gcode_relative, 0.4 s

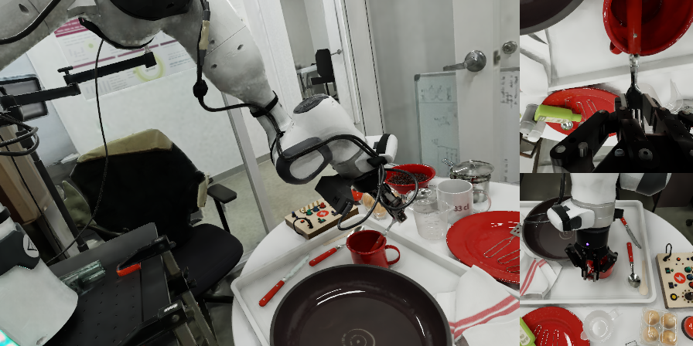R 697 0 133, 41 -11 -91, 25 97 0, 24. Camera 240 -475 551, 31 88 -35, 87 -41 -27

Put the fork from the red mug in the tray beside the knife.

G91 G1 X10.2 Y-2.0 Z47.4 A2.2 B6.8 C0.2 S0.0
